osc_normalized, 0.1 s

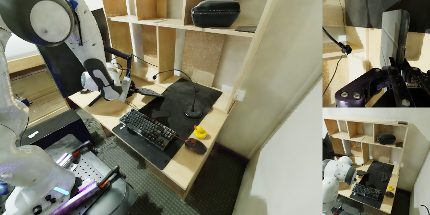R 609 114 133, 82 -12 -57, -57 4 -82, 14. Camera 91 -482 625, 61 46 -64, 58 -81 -2

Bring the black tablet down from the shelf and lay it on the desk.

[-0.027, 0.003, -0.057, 0.000, 0.000, 0.000, 0.15]
